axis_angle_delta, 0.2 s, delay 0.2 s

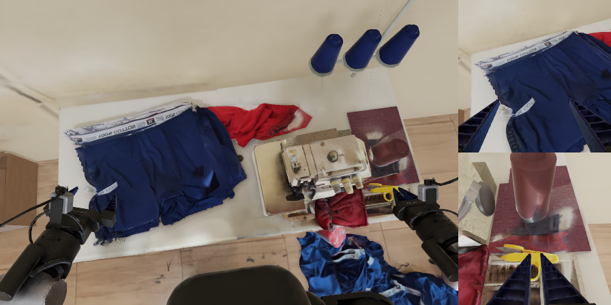R 247 -567 54, 75 -1 -66, -1 -100 1, 16. L 343 310 191, 78 -23 -59, -30 -95 -2, 103. Camera 189 -27 978, 26 -4 -96, -14 -99 0

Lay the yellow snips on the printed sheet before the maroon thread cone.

right position: -0.9 0.3 -0.5; rotation: 0.01 0.95 0.30 3.6; gripper: 3.1
